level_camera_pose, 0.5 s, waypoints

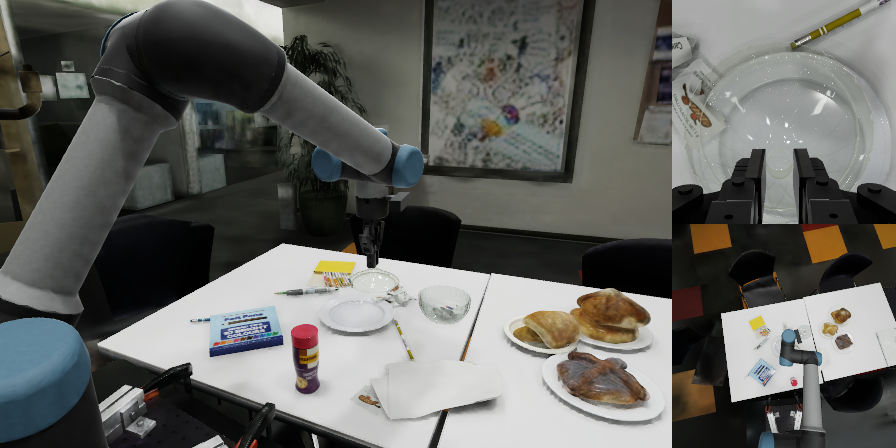R 77 363 931, 1 100 0, -37 0 -93, 14. Camera 517, -1 28 96, 100 3 0
R519591483501600500463500407014

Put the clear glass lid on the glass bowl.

R553591480501600500451501413000
